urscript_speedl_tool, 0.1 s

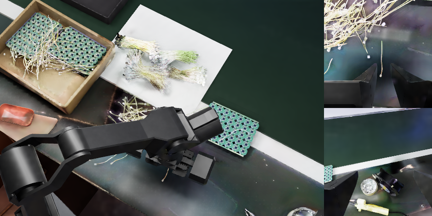R 319 691 80, 54 63 56, 72 -1 -69, 86. L 18 932 285, 3 100 7, 92 0 -39, 20. Camera 975, 0 91 41, 100 0 0

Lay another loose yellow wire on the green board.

speedl(in_tool([0.000, 0.000, 0.000, 0.00, 0.00, 0.00]), a=5) # right
rq_move(0) # right
speedl(in_tool([0.002, 0.001, -0.003, 0.00, 0.00, 0.00]), a=5) # left
rq_move(196) # left
